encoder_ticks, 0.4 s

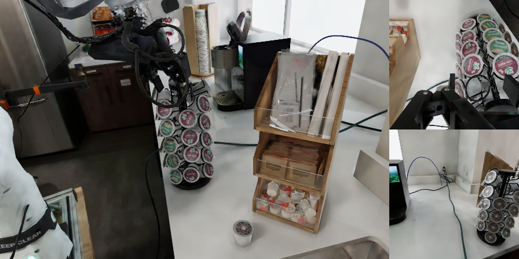R joints 4 -46 -9 -154 5 126 -38, 387 0 365, 30 17 -94, -52 85 -1, 63. Camera 200 -547 572, 34 80 -48, 89 -44 -9
2093,1522,1950,295,2108,3483,1619,63

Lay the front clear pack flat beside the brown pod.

2090,1702,1890,472,2097,3433,1556,63
